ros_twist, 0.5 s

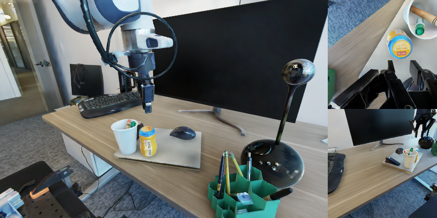R 578 18 202, 3 -2 -100, 53 85 0, 31. Camera 258 -328 383, 70 61 -37, 64 -77 -3

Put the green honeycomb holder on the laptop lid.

twist: {linear: {x: 0.030, y: -0.103, z: 0.005}, angular: {x: -0.01, y: 0.01, z: -0.07}}
gripper: {position: 0.017}
